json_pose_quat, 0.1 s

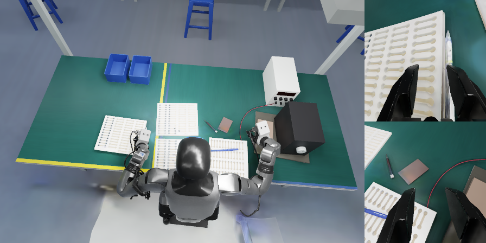R 301 -281 171, 73 36 -58, 43 -90 0, 36. L 264 282 52, 75 26 -61, 0 -92 -38, 33. Camera -188 42 1165, 46 2 -89, 9 -100 2
{"right": {"position": [0.301, -0.281, 0.171], "rotation": [0.105, -0.866, -0.197, -0.448], "gripper": 0.036}, "left": {"position": [0.264, 0.282, 0.052], "rotation": [0.179, -0.895, 0.080, -0.401], "gripper": 0.033}}

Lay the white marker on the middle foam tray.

{"left": {"position": [0.261, 0.286, 0.049], "rotation": [0.184, -0.897, 0.082, -0.394]}}
